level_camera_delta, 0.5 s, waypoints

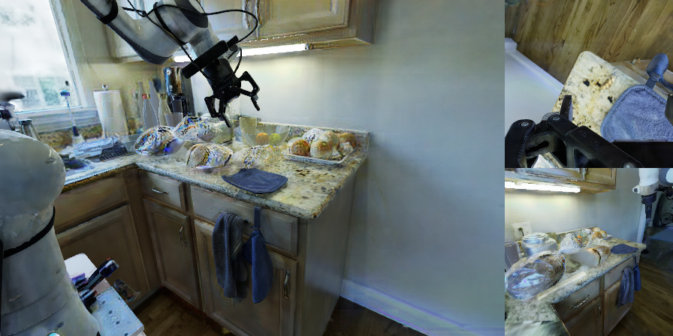R -26 112 678, 46 86 -24, -87 49 9, 88. Camera 367, -1 35 94, 100 4 0

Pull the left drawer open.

R290581658515432481500
